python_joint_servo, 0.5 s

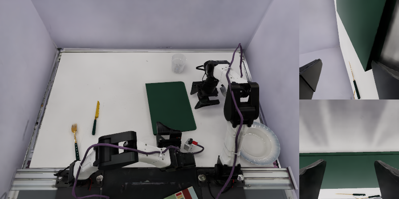R joints 3 120 91 -64 -5 85, 378 -235 40, -5 9 -99, -99 -13 4, 81. L joints -84 126 74 -25 -74 14, 204 -44 55, 96 4 -27, -27 0 -96, 82. Camera -166 6 953, 51 0 -86, 0 -100 0
right.servo_j([0.044, 2.098, 1.588, -1.109, -0.088, 1.491])
right.gripper.move(0.081)
left.servo_j([-1.464, 2.204, 1.299, -0.429, -1.287, 0.253])
left.gripper.move(0.082)

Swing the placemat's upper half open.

right.servo_j([0.033, 2.102, 1.610, -1.109, -0.124, 1.463])
right.gripper.move(0.082)
left.servo_j([-1.432, 2.258, 1.336, -0.403, -1.316, 0.267])
left.gripper.move(0.062)
